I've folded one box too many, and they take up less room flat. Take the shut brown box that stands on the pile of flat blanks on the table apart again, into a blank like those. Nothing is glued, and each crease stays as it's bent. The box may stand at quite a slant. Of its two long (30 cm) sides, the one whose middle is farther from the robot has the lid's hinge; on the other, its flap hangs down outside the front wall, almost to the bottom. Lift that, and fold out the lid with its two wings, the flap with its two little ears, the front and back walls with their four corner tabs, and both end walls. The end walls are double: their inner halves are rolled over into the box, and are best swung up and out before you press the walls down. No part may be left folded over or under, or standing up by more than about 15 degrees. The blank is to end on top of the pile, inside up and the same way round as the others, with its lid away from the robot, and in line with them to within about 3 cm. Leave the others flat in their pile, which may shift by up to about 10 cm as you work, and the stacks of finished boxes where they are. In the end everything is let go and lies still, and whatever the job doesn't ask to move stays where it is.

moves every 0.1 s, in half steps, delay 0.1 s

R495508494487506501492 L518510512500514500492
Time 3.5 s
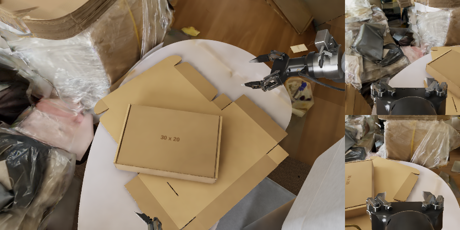C561 R557673381425559530537498593088e679584314 L475669273439556556570504572088e575596166

R488516488475514502492 L534518522500526500492
R478524479456522504479 L560536532497544499479
R471530474443528506484 L579546544498558496483
R467530475442530506474 L582552547498564496473
R468532477442532506482 L580552547497564499482
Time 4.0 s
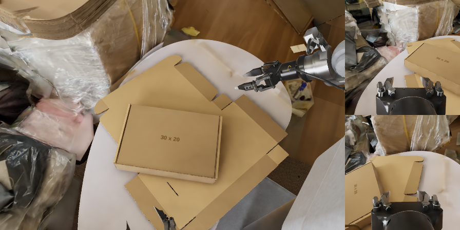C561 R553680376428567519554535576062e675592312 L491677283468556576592502538062e561595160

R471534478440532507473 L580552547497562499473
R471534478440532507482e467542515 L581550549499562498482
R472536482441532504474e471536524 L580548547500564500473
R475540474440528503482 L578548548498564501482
R471538474439530505476 L577550549497562499476
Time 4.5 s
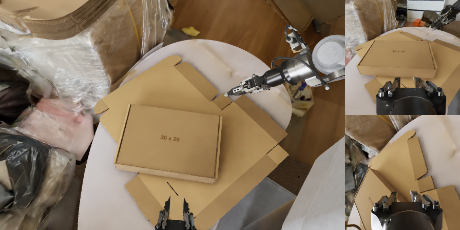C561 R546687370428569503566567534028e667602312 L510687294510557582599501487028e539601162

R472540475441532504484e480518539 L576548552499562498484
R483534481455522502482e490508542 L555536541500546500482
R492526486470514500490 L535524530500530500490
R498514495487508499500 L519514513500516500500
R497504497e503496512 L504506505
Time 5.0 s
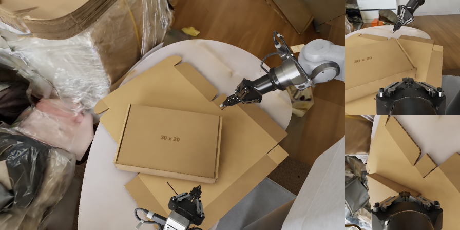C561 R541694365425566491566574491000e662607318 L525696303541557571586501449000e525612174

Re507492515
hold
R501500497
R501500497
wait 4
Le472490497
Le445478494
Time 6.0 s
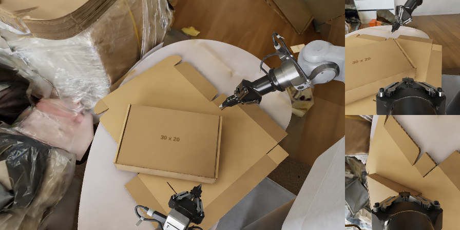C561 R541695365425566491566574490000e662607319 L525696303542557570585501448000e522612175

Le432472495
Le429470499
Le422466502
L498502496e417460504
L498504495e424462507
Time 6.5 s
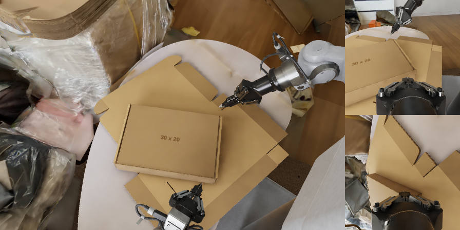C561 R541695365425566491566574490000e662607319 L526696304543557570585501447000e509607175

L497504493
L494504492
L493502494
L497502497
hold
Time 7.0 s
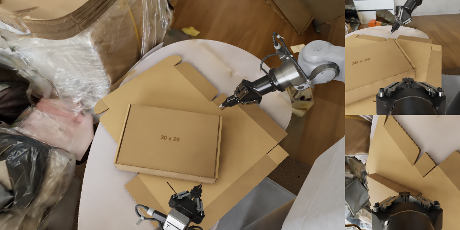C561 R541695365425566491566574490000e662607319 L525696304543557570585501447000e503604176

hold
hold
hold
hold
hold
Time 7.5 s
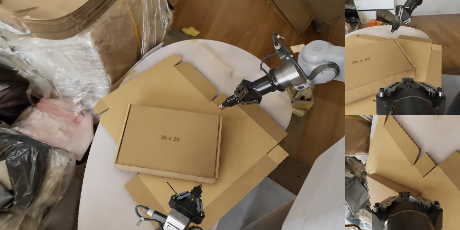C561 R541695365425566491566574490000e662607320 L525696303542557570585501448000e502603176

R493510494 L504518505
R484520489 L510538509
R480528489e497498537 L517550510
R480526489e500492550 L517552508
R489520485 L514538518
R488512479 L514526527
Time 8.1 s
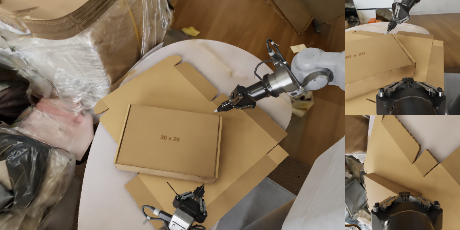C561 R537699362425565492566574490000e662606325 L528705305543557570585501448000e504608180

R491504491e505486535 L509512529
R494502496e509478549 L506508524
R499502494 L502492514
R500502489 L501478508
R500502491e503486527 L502446505
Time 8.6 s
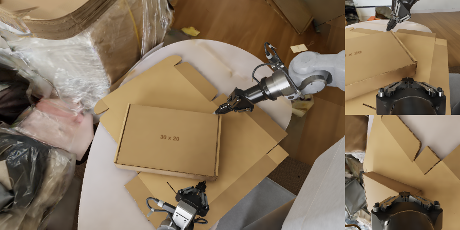C561 R536700361425566492566574490000e663604331 L530708309542558570585500448000e505611183

R499502494e505482535 L502422505
R499502494 L504396514
R499500494 L505386522
R500500496 L510378537
R500500496e503484531 L511374550505502498500
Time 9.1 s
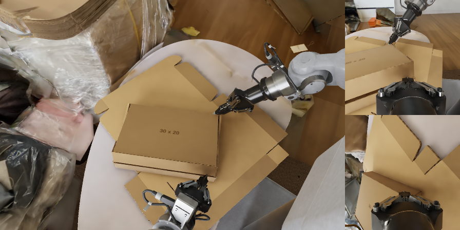C561 R536700361425566492566574490000e663602334 L529689309542559569586499448000e501604178

R501500493e503482536 L512372567506502499500
R500500489 L510374577507500501500
R498500486 L516384589506500499500
R499500483 L518396595
R498500481 L518414604
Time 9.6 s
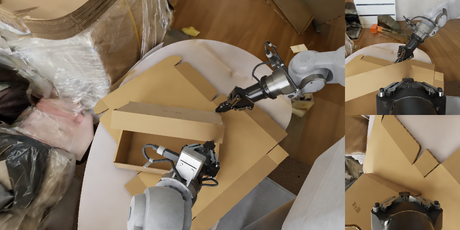C561 R536701363425566494566574491000e663600338 L532662325542558569586499448000e497606184

R497498479e501486526 L517430606
R497498479e501486528 L517452602
R498500486 L515472592
R520492500 L497476552e470500561
R539484509 L481470517e460480524
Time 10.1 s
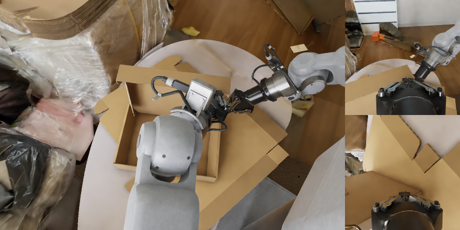C561 R536700360425565491566575490000e664598340 L536647349543556570585500448000e494615205

R549480507508498494500 L448478471497498503500
R544478496515494489500 L431486439495496504500
R539476485518490487514 L414504431491492504514
R537478486520490487506 L419508442493492503506e469444439
R530482489526488484508 L416532468491490504508e466452469
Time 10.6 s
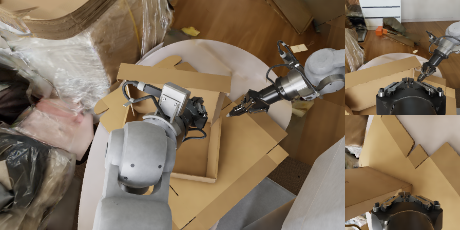C561 R547696357431572493572569501004e670588342 L521644340540561569587499451004e486607199

R524486489529484481500 L408552486485490507500
R519488489530484480513 L408564499485488507513
R518488487530484480510 L404566501485488507510
R518488486530482480515 L409568501485488505515
R517488488530482480510 L408568504485486505511e472484530
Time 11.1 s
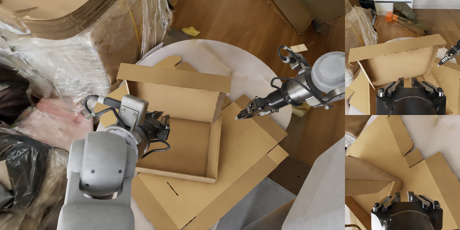C561 R555694354448585507582548531020e672583344 L497659337529571564592498461019e480601199

R517488488529482481515 L408570504485486505515e471484533
R517488488529484483510 L408570504484488507510
R515492489531484482511 L416576507484486507511
R513496485529484481506 L425580509481484506507
R512498488529482481500 L439592512478482505505e489510564
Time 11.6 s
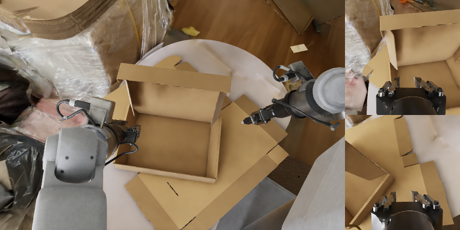C561 R561693351463589525582519554038e670586345 L476677338517581556596498473038e475599208

R512502488529482481500 L446596517477482508500e469484577
R509504490519488485500 L464578512481486506500
R505504491513492490500 L472556506485492507500
R504502500507496497500 L486528502493496503500
R504502498 L496510502
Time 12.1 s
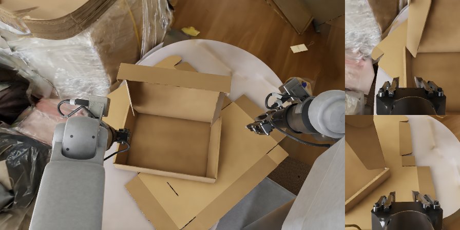C561 R563693349471588536577500563038e668593342 L467693341508588547599500483039e471597221

R502502504
R502502504
R502502504
hold
hold
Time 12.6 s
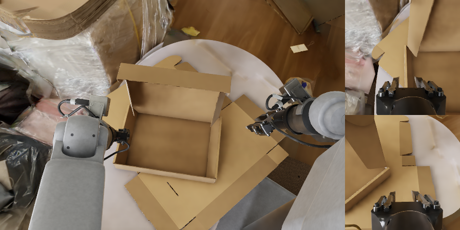C561 R563693349470588537577500563038e668593342 L467693341508588547599500484039e471597222

hold
hold
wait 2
L500518511500500500494
L500534520500500500494
L501540517500500500482
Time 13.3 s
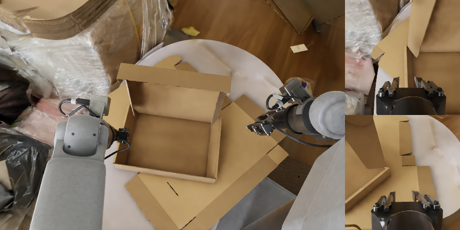C561 R563693350470588537577500563038e667592343 L467695343508588547599500484037e471598223

L501538506500500500485e495496524
L502524499500500500469e493490514
L497510497498502501477
L498500501500500500487
L498498501500500500494
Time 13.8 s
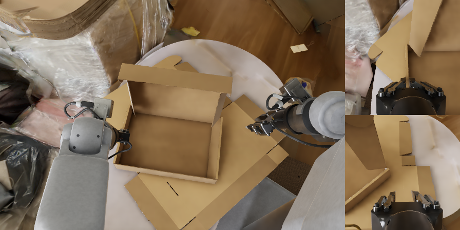C561 R563693350470588537577500563038e667592343 L467700344508588547599500483007e471598227

L500500500500500500494
L501498502500500500494
L508496492500496500494
L512494484500490500494
L524496470500484500494
L529496463500480500494e507506453
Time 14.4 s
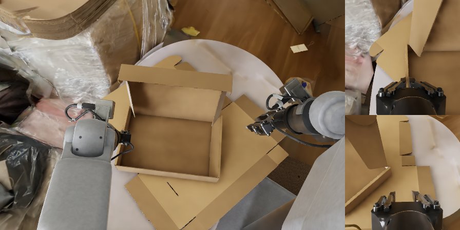C561 R563693350470588537577500563038e667592343 L468700342505588546599501489007e472599224

L541496455501476497494e508500448
L543498448500474500494
L555502441500470500494
L562500442501468497494
L568498441503468497494
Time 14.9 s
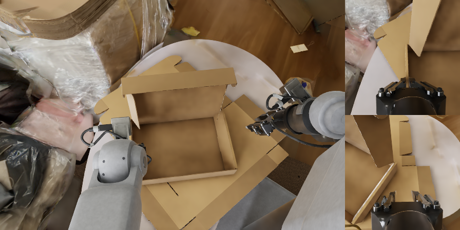C561 R563693350470588537577500563038e667592343 L477700328491588546598501517007e477602210

L568496441501466497494e533514450
L572498440501466497494e524508461
L571498442502470499494
L573502443499472498494
L571502449498472496494
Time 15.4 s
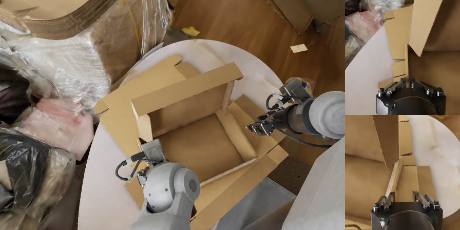C561 R563693350470588536577500563038e667592343 L492700313477588541589502546007e487607200

L564498461501474497494e527516488
L559500465501476497494e523514492
L549500472502484499494
L541502479501488497494
L523502488499494498494
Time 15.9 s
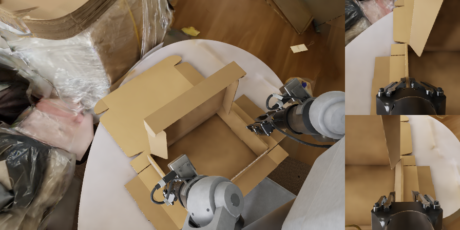C561 R563693350470588536577500563038e667592343 L504700305470588537579500562007e494611196

L510500498
hold
hold
R492520508500502500495
R484540518500502500495
R488542516502500499482
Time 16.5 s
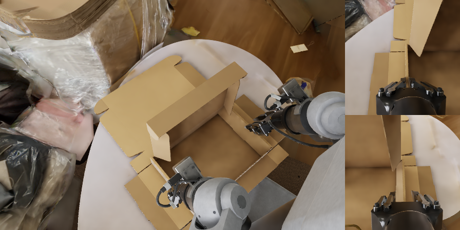C561 R561697351470588537578500563035e666594342 L505700305471588537578500562007e495612196

R494536511501500497485
R499522503499500498470
R499508503500500500477
R502500499500500500487
R499500498500500500494
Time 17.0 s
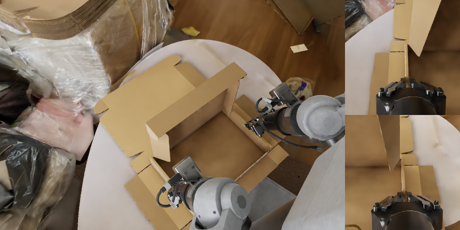C561 R561701353471588537578499563007e664597341 L505700305471588536578500562007e495612196

R499500498500500500494
R499500498500500500494
R499496498 L501500502509500491506
R499494498 L501498502516502482500
R498494496 L497498497524502470507
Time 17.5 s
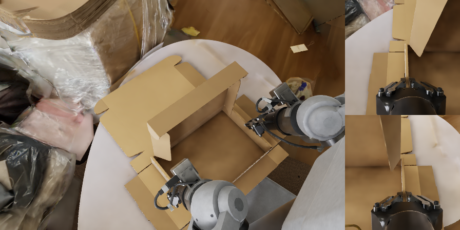C561 R561701353471588537578499563007e664597341 L505700305474588540578494562007e494610193

R497496497 L497494499531500462500
R492496492 L494494496534500459508
R491496491 L495498494533500457500
R491496491 L492502492533500457508
R491498491 L492504492535500456500
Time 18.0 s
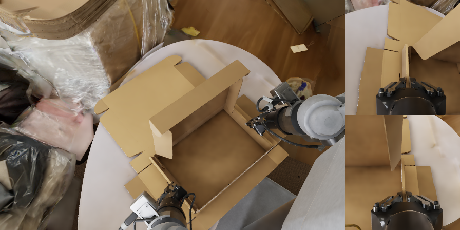C561 R562701354472588538578498563007e664597341 L504698305508574567567446552010e490597179

R492498492 L494504492533498457500
R495500494 L494506492531498458500
R495500494 L498508495523500468500
R496498495 L502508499515500480500
L508502503502502495524
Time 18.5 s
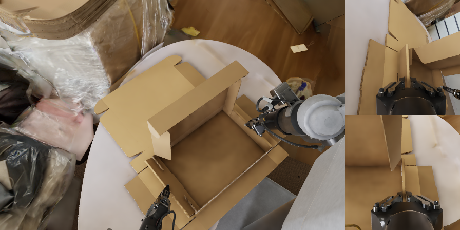C561 R561701353471588537578499563007e664597341 L502699303525552582547420537012e490595178

L511498504495502504524
R507502506 L510492509473504527540
R509504511 L503496501470504531529
R509504509 L516474517468510536519
R506502508 L508490503470506531506
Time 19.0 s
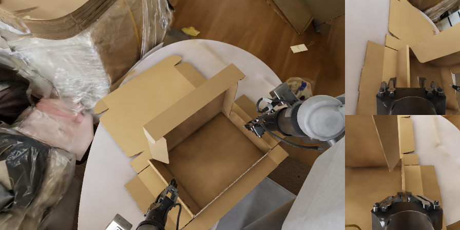C561 R560701352470588536578500563007e664597341 L502701302515573567562440551058e489596179

R502500505 L520484520471506537530
R502500504 L510500507471502537529
L529494522470504540521e523568557
L510500509471502539506e524564555
L529508520470502540500
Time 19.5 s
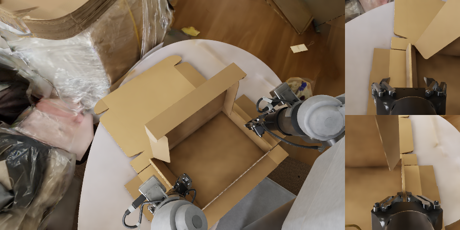C561 R561701352471588537578500563007e664597341 L503700304490588546576477561086e491603188

L514532502457500552500
L518534507466502541500
L501536493474502531500
L463524466481500522500
L450510457489500514500
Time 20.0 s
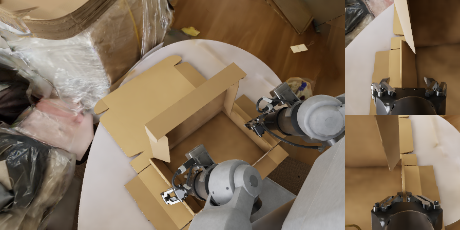C561 R561701352471588537578499563007e664597341 L504706304459589521577521560086e499619206

L443494455492500508500
L454484466
L460472474502500499500
L457466471
L446474463505500496500e455446452
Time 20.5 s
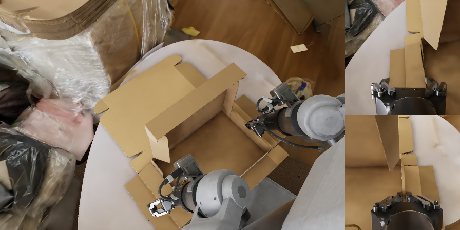C561 R561701352471588537578500563007e664597341 L495703296457588519577524560087e495614200

L439486457508500492500e451432443
L435504452508500492500
L444520457509500491500
L450534461508498492500
L453544464506498493500
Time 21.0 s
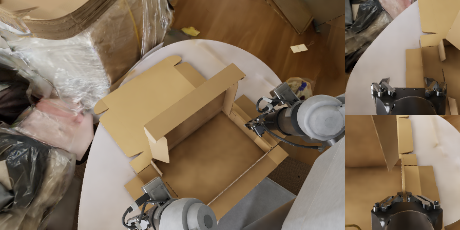C561 R561701352471588537578499563007e664597341 L484704287465590527578512561087e487601188

L471536478
L477526484
L493512494
L498506496
L530462500502534495465
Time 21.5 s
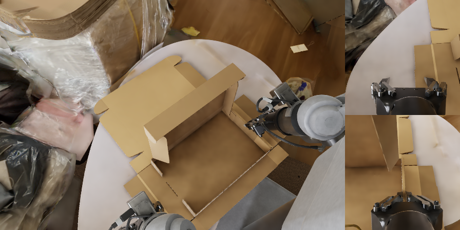C561 R561701352471588537578499563007e664597341 L479709284467590529578509562087e485596185

L563420503507570490465
L576414503508584492460
L585430510506584493473
L598464513502586495482
L598484518504586498491e457474537
